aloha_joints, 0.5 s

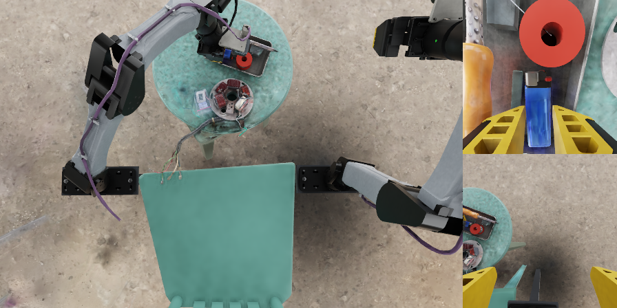R joints -12 76 98 -84 -6 -12, 271 -369 323, 48 1 -88, 2 -100 0, 93. L joints -38 143 121 -62 14 64, 371 -11 22, -7 -25 -96, -98 22 2, 24. Camera 12 -22 854, 7 -2 -100, -1 -100 2
[-0.664, 2.488, 2.106, -1.089, 0.248, 1.114, 0.26, -0.209, 1.332, 1.716, -1.468, -0.111, -0.202, 1.00]

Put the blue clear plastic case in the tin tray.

[-0.664, 2.487, 2.107, -1.092, 0.248, 1.114, 0.42, -0.209, 1.332, 1.716, -1.468, -0.111, -0.202, 1.00]
